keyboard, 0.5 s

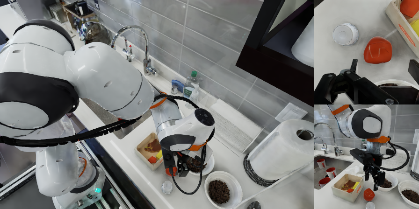R 81 791 272, -20 97 -10, -14 8 99, 82. Camera 1047, 0 79 61, 100 0 0

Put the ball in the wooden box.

> a11 f56 s6 x1
